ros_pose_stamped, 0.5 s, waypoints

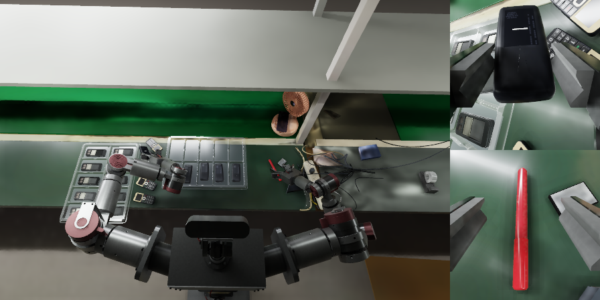R 460 -311 51, 65 27 -72, 39 -92 1, 61. L 504 394 94, 52 63 -58, 23 -76 -61, 47. Camera -163 -8 1319, 50 -1 -87, 1 -100 2
right_pose: {position: {x: 0.4605, y: -0.3112, z: 0.0508}, orientation: {x: -0.908, y: -0.184, z: -0.370, w: 0.072}}
right_gripper: {position: 0.0612}
left_pose: {position: {x: 0.5035, y: 0.3943, z: 0.0937}, orientation: {x: -0.889, y: -0.014, z: -0.300, w: 0.347}}
left_gripper: {position: 0.0472}

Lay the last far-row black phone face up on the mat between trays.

right_pose: {position: {x: 0.4606, y: -0.3111, z: 0.0509}, orientation: {x: -0.908, y: -0.184, z: -0.370, w: 0.071}}
right_gripper: {position: 0.0625}
left_pose: {position: {x: 0.4619, y: 0.4125, z: 0.1029}, orientation: {x: -0.887, y: 0.014, z: -0.217, w: 0.409}}
left_gripper: {position: 0.0415}
